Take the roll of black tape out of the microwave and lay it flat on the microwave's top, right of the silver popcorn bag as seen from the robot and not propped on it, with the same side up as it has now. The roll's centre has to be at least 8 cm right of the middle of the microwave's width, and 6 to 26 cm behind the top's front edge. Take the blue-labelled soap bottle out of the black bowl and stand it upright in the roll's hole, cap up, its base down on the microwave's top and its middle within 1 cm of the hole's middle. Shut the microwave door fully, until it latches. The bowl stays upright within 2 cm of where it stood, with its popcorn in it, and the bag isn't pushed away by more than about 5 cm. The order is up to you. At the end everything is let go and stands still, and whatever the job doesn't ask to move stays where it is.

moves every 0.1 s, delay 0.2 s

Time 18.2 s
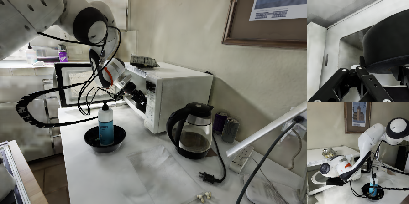C521 R497590473577562487516502599045e439484382

R503480499502500497490
R504480500502500497490
R505482501502500497490
R505486501502501497490
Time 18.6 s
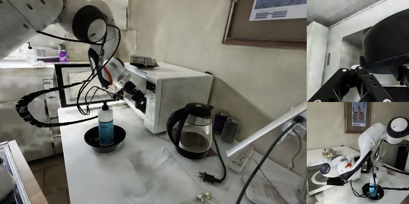C521 R497589473578562487515502599045e439482381

R503492501
R501498501
R500502501
R500504502
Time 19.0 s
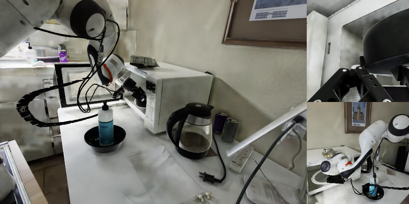C521 R498584473579560487515501599045e438480380

R500503502
R501502503
R501502503
R501502503
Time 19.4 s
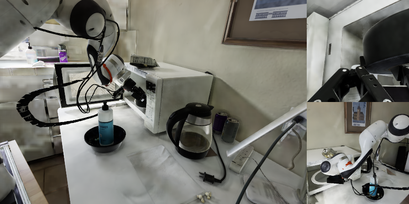C521 R498585472579560487516500599045e438480380

R488500495
R476498488
R473497486
R466491480
R463486475
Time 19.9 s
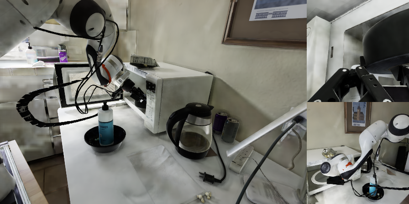C521 R494586471579560487516500599045e437479380

R459483470
R467484472
R466484471
R464484470
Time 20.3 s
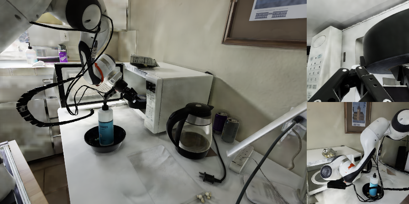C521 R483585467579560488515500599045e434474378

R460485467
R467486472
R468481471
R468476470499499500490
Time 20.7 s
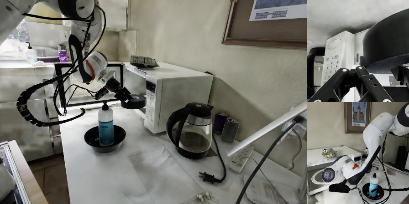C521 R473583460579560488515500599045e430467375

R466472468
R473474473
R478458470500497500490
R483444467500495500490
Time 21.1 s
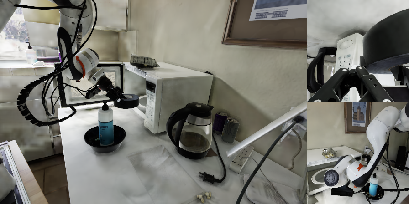C521 R464579454579560488514501599045e425460371

R493428467501493501490
R502417468500490501490
R506434474500492500490
R509432475500491499490
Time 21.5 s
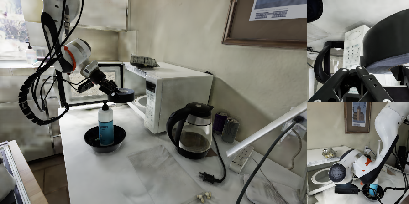C521 R460565448579561492510500599045e416450360

R509432476499490500490
R510426477499489501490
R513417477500489500490
R520413478501488499490
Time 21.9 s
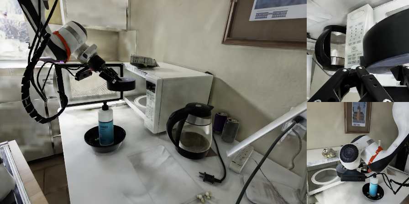C521 R463547442579561497503501600045e401441345

R524412480501487499490
R538424488501486499490
R550436495502485500490
R553459505502487501490
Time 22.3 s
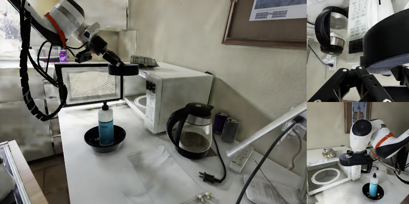C521 R471524436580560505493501600045e386438331

R553478511501489501490
R552489518501490501490
R540492522501491501490
R542494526501491501490
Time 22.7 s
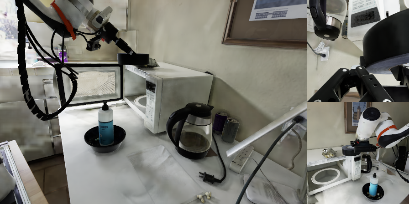C521 R485516434579560512484501599045e384438327

R545494529501491501490
R552494530502491500490
R545494527502492500490
R548495527502492500490
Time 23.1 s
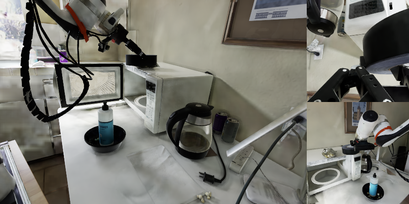C521 R495517437578560515479502598045e391438331

R549495528502491501490
R553494530502491500490
R546493527502492500490
R548495527503492500490
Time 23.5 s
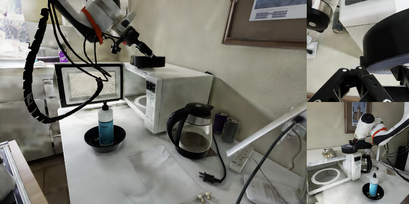C521 R507518440577561518475502597045e400438335

R547495528503491500490
R547495527503491500490
R545495526502492500490
R535494522502493500490
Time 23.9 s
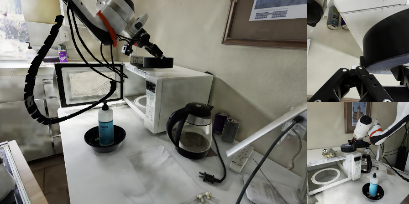C521 R518519444576561522471502596045e409440339

R527498521503494500490
R521501519503494499490
R518503517503494499490
R517503515504495500490
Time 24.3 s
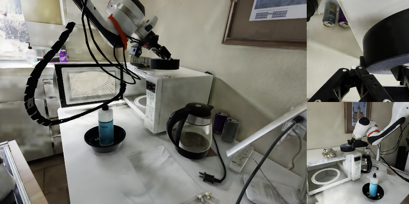C521 R524521446575561523469503595045e416442341

R516502514504496500490
R516500514505497500490
R515499514505497500490
R514499514505497500490
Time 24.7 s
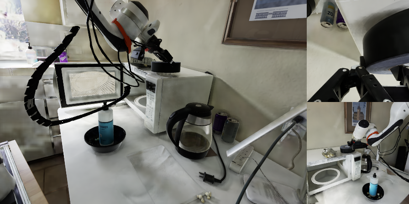C521 R527524447575562524467504594045e419443343

R513498513505497500490
R512497512504497500490
R511497512504497500490
R510497512504497500490
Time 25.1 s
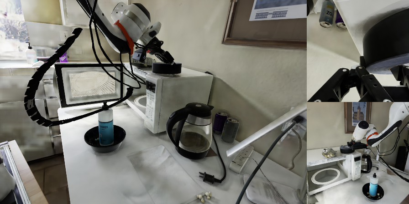C521 R528525448575561524467503594045e420444343

R510497511504497500490
R509497511504497500490
R509497511504497501490
R509497510504498501490
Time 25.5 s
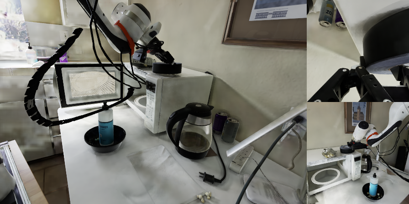C521 R528525448575561525466503594045e421444344

R507496507503498500490
R504496504
R500496502
R498497500
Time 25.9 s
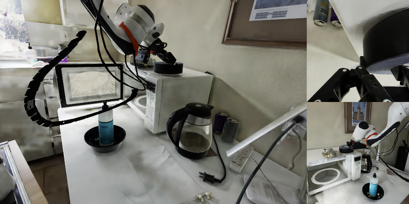C521 R531525451574560529464500593045e423445344

R497498499
R497499498
R497499498
R497502498
R497505498
R497505498
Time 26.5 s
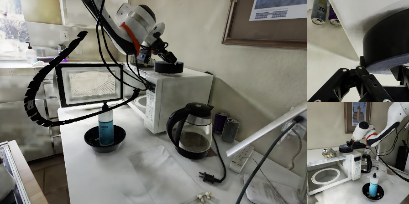C521 R531525451574560529464500593045e424446344

R497508498
R497511498
R497511498
R497512498
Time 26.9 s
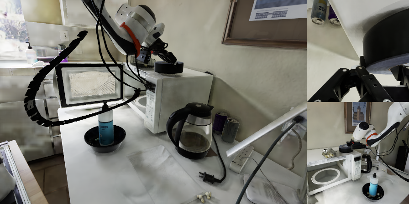C521 R531525451575559530464500593045e424446345

R498512499
R498514499
R498516499
R498519498
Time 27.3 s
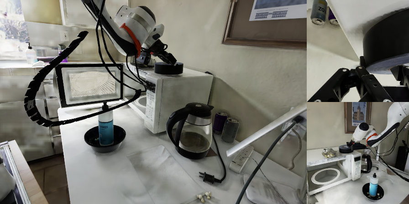C521 R531526451575559530463499593045e424446345

R498521498
R498524498
R498526498498501502490
R498529498497501503490
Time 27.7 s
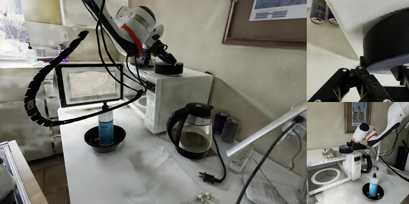C521 R531526451575558531463499593045e424446345

R500500500500500500490
hold
hold
hold
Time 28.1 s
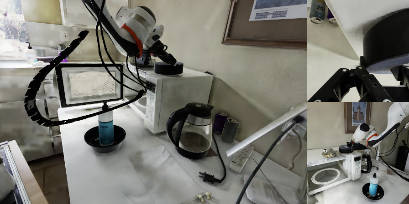C521 R531526451576558531463498593045e424446345

R500500500500500500530
R500500500500500500530
R500500500500500500530
R499505498499500500522
R497513496498500502513
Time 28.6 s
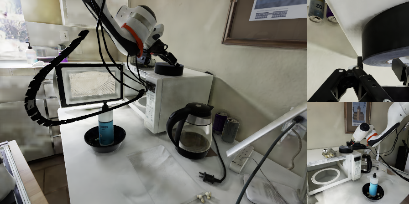C521 R532523452576556532463497593062e424446345

R496515496
R497514496
R497511497
R499507499
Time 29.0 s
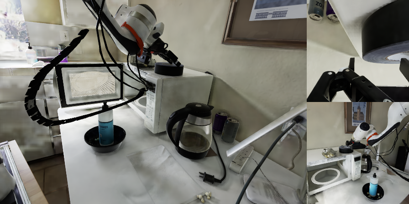C521 R531524451576557532463498593075e424446345

R500503500
hold
hold
hold
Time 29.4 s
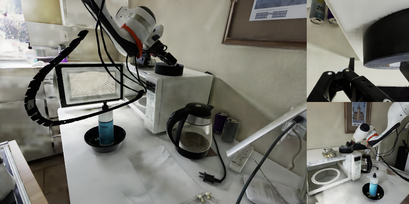C521 R531526451576558531463498593075e424446345

R487489496
R474478490
R456463483
R442451475
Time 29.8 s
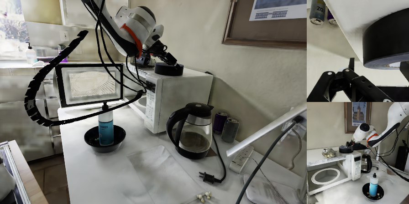C521 R530525451575559531463497593075e421444343

R433445469
R447459471499501497500
R446461467498501497500
R463478472498502498500
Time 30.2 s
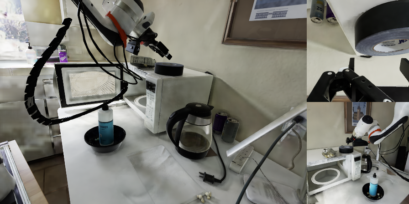C521 R515511448574558533462496592075e409440338

R476488478498502499500
R487496484498502499500
R494501488497502499500
R497501492
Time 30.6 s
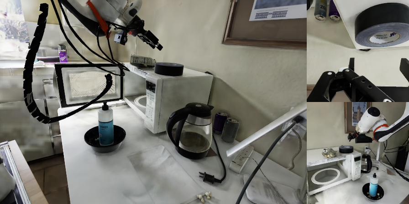C521 R507505444575557533462496593075e398438332

R498500493
R498498494
R497498496
R497498498
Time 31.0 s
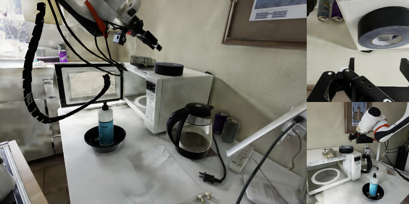C521 R507506442575558531463498593075e396437331

R498499499
hold
hold
hold
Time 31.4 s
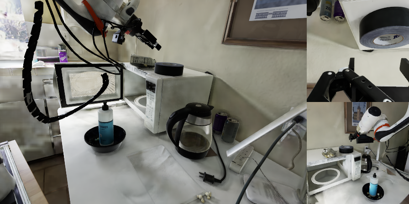C521 R506506441576557530464499593075e395437331

hold
R489502509500497502500
R476505517499495502500
R475504517499495502500
R469505520498494502490
R467505521497493502490
